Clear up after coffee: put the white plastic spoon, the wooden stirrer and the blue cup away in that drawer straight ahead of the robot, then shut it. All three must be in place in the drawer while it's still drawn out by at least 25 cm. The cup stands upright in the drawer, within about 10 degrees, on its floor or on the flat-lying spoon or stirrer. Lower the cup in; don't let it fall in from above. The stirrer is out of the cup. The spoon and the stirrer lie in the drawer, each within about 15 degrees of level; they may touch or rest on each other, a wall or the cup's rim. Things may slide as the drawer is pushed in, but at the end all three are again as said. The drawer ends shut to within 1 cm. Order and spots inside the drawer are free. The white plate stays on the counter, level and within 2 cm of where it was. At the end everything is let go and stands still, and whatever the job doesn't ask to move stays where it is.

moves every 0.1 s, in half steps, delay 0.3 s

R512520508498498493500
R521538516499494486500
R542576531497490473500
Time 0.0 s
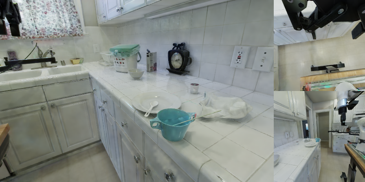C521 R409499362490599493463503593088e325417289

R557604538494484462500
R569632546491482454493
R576648553491482451493
R579654556491482451492
R585656556492482452500
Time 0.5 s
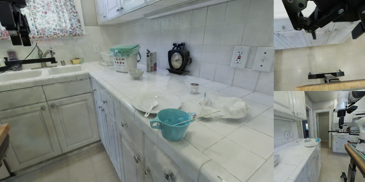C521 R416511368507599492458510590086e327415294

R586658560494484456495
R585660564495484461500
R580664573498486466495
R580668584501484469500e661542731
R587658598506484470500e584596769
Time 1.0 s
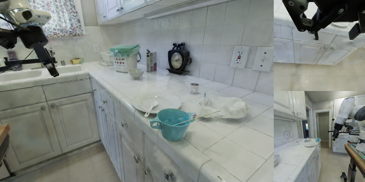C521 R431538376542590488455532583075e338410314

R579644594509486473500e543614759
R582666588503484470500e485680801
R564676558496486475500e471692787
R565716538488486475500e440766808
R550710508484490482500e444754766
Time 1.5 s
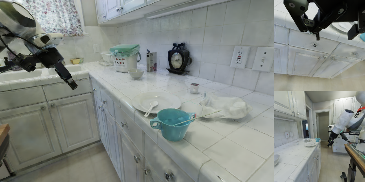C521 R442548388555583494456535583072e350415340

R565722506479492478500e429810744
R585706502477492471495
R604686508477490466495
R601654505480490468495
R589628506485490472500
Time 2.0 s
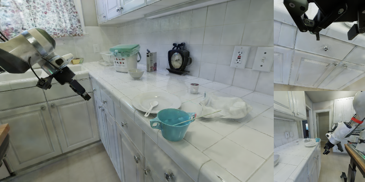C521 R447573400561579498455537581071e345440371

R564586513494492483500e492662539
R539548519500494492500
R524524519
R514512518
R509508514
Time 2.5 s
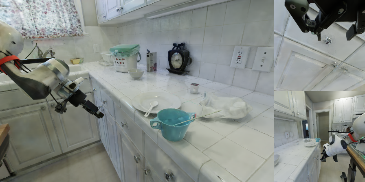C521 R458593399572569493458551575067e338473386

R509506511
R510506507
R510506504
R507504501
hold
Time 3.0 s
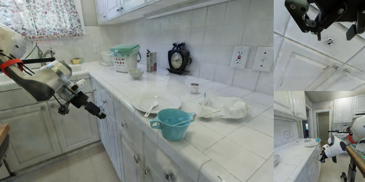C521 R459594401572569494458550575067e339477387

hold
hold
R499496501
R497496500
R497496500
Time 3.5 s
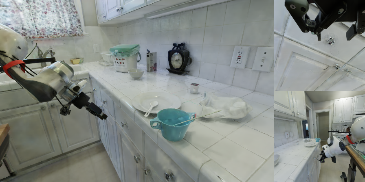C521 R461595401572569495457550575067e340479387

R497496500
R497496500
R497496500
R496498499
R497498497
R497498497
R498498496
R500498494
R500498494
R500498497
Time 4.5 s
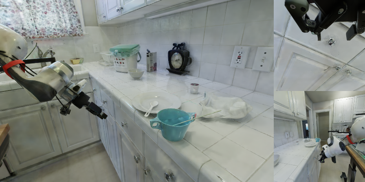C521 R460594401572569495457550575067e339479387

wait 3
R516508504
R534516504
R566530508
R595546514
R608560515
R608570515
R590578511497496503500
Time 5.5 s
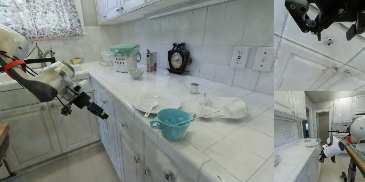C521 R465595401573568494459550576067e343481388

R573578512499494504500
R553568513499492504495
R542558514499492504495
R526544513497494503486
R518532513497494503490
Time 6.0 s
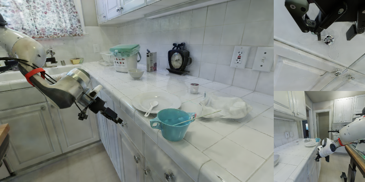C521 R480603401573568493460550577065e356489390

R509522511499496504460
R505512510499496504460
R503510508499496504460
R502510507499496504461
R506508503497498503469
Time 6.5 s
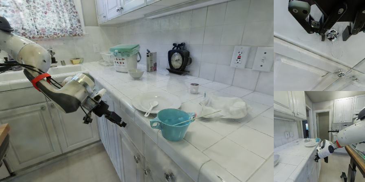C521 R483607402573568494459551576040e359494390

R506508503497498503469
R506508503497498503469
R506508503
R506508503
R506508503
R506508503
R506508503
R487508491
R468508482497500506490
R433508461496502507490
R400508441493502510490
R363508418492504512490
R338506404492506515490
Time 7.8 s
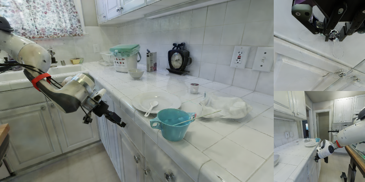C521 R482607402573568495459550576032e356493390

R325506398492508515490e380452480
R320506395491508516490
R320506395492508517490
R320506395492508517490
R323506395494508519490
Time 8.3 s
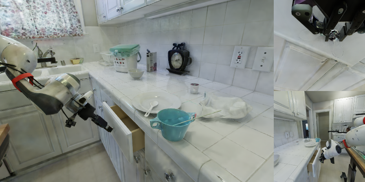C521 R462607390570570491459551575032e342491388

R324506396494508519490
R333506401494508519490
R341504407495508517490
R366504421495508514490
R389504434496508513490
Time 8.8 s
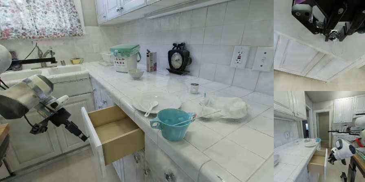C521 R436607375565574485458552575032e325483382

R423504454498506509490
R448504468499506507490
R465504479499506504490e500474494
R474504484
R475504486
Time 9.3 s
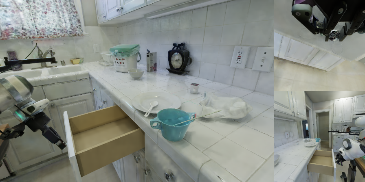C521 R421607366561577483457551574032e317476377

R477504487
R480504487
R483504489
R488504492
R491504495
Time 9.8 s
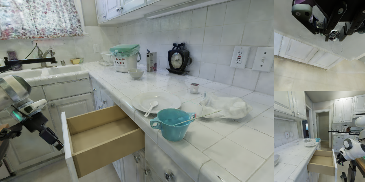C521 R419607365561577482457551574032e317474377

R496504496
R497504497
R499504499
R500504500
R500502500501502501523
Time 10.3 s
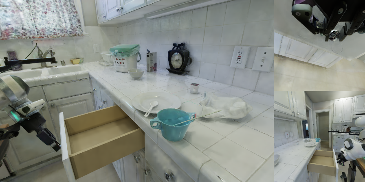C521 R417607364560578481457551574032e317473377

R500500500501502501523
R492486503501500501523
R488468508500500500516
R491428510501498501506
R492392512500494503500
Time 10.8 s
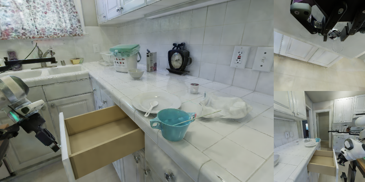C521 R416608364559578481457550575048e317470376

R509348508499490507500
R521318500496486510500
R547314496497484519500
R562324494497482524500
R589356497497482533493
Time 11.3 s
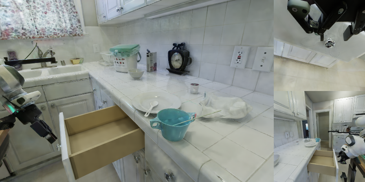C521 R416592367559579483456549575054e322453369

R611384506499480537493
R630408515500476541493
R648418524503474541500
R666426529505474539500
R676432533507474539500
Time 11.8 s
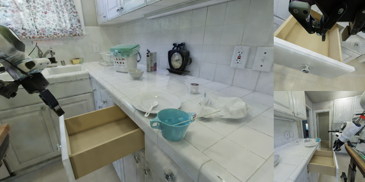C521 R433565368549586486443544569047e346421349

R668444529506474532500
R647460523501474523500e546516521
R658474514497472521500e543530569
R633492505494474516500e538532578
R659506501492474517494e561550599
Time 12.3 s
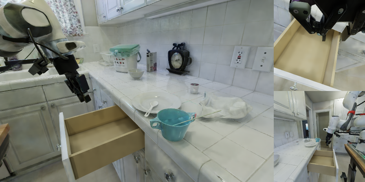C521 R456554373530595496429525566045e377410328

R683518499490472520494
R701528499488472522494
R712536502488470525500
R704542505490472523500e629628626
R693546508491474522500e627644619
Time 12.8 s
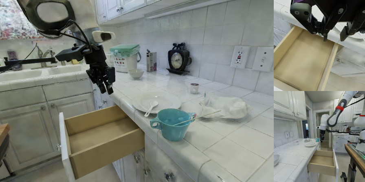C521 R479549376516599502419512557039e385416335

R665546510491476516500
R639542508491478510500
R602536501490484505500
R572528495492488500500e540572548
R549522491493490499500e523552537
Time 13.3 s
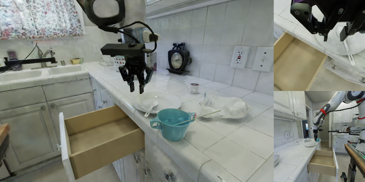C521 R507552378500600503412499547038e402430348

R538516488493492496500
R533512484493492496500
R530508484491492495500
R526508486493494496500
R518510489494496497500
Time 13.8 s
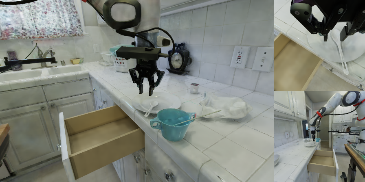C521 R511554379499600503411498545038e407437353

R510508495
R503504497
hold
R499496499
R496496499
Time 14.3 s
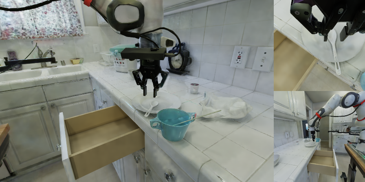C521 R515556377501600499409501542038e408440355

R496496499
R496496499
R496496499
R494496500
R494496500
R494496500
R496498499
R496498499
R496500499
R496500499
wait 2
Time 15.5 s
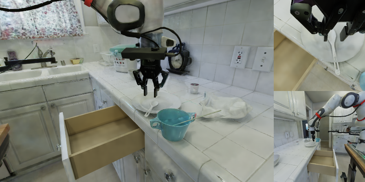C521 R515555377501600499409501542038e408440355

hold
hold
hold
hold
hold
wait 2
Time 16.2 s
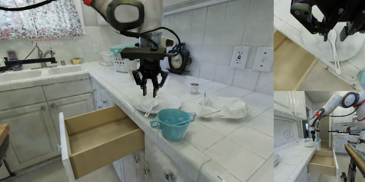C521 R514555377500600499409501542038e408440355

hold
R507520495500496500500
R508542491500494500500
R512558487500490500500e513542528
R518568484500490497500e512552538
R521562486497492494500
R522552490494494495500
R518536498493496493500
